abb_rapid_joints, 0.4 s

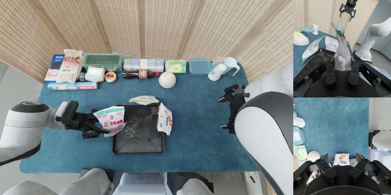R joints 0 -41 0 -153 1 113 45, 336 -246 317, 3 2 -100, -100 1 -2, 85. L joints -22 0 55 -159 -53 91 96, 271 188 189, -1 -97 -23, -93 -7 35, 44. Camera 206 14 744, 36 3 -93, 9 -100 0
T_ROB_R: MoveAbsJ [0.0,-40.9,-0.1,-152.9,1.0,113.2,45.4], vmax, fine, tool0;
T_ROB_R: g_MoveTo 84.9;
T_ROB_L: MoveAbsJ [-21.5,0.5,55.3,-158.5,-53.2,90.8,96.4], vmax, fine, tool0;
T_ROB_L: g_MoveTo 43.6;

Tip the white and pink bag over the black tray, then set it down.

T_ROB_L: MoveAbsJ [-23.9,-0.5,52.9,-160.3,-54.8,90.9,80.6], vmax, fine, tool0;
T_ROB_L: g_MoveTo 3.8;
